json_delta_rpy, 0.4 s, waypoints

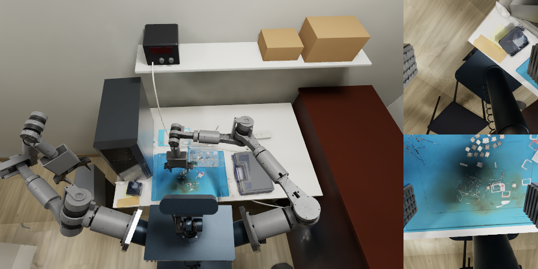R 305 81 121, 0 0 -100, 0 -100 0, 81. L 199 502 325, -4 -3 -100, 68 -73 0, 81. Camera -134 -25 1243, 51 -1 -86, 0 -100 2

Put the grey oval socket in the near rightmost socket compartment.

{"right": {"position": {"x": 0.8, "y": -16.9, "z": -90.0}, "rotation": {"roll": 0.0, "pitch": 0.0, "yaw": -9.3}}, "left": {"position": {"x": 0.0, "y": 0.1, "z": 0.0}, "rotation": {"roll": 0.0, "pitch": -0.1, "yaw": 0.0}}}
